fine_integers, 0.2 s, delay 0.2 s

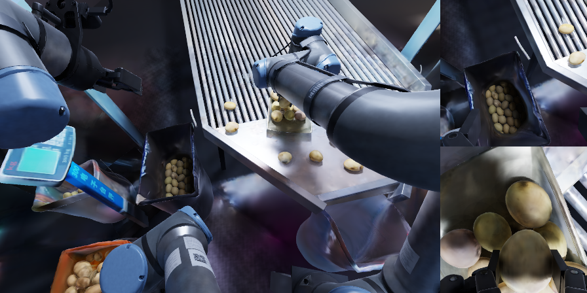R 668 -127 96, -1 0 -100, 41 91 0, 48. L 370 306 418, 46 -2 -89, -1 -100 2, 87. Camera 67 -1 755, 47 14 -87, 16 -98 -7
66767,-12720,9561,-6607,-30645,18,4758,37024,30623,41793,30305,0,7421,8749

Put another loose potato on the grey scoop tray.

66653,-12740,8738,-6586,-30630,40,708,37025,30623,41792,30305,-1,7420,8754
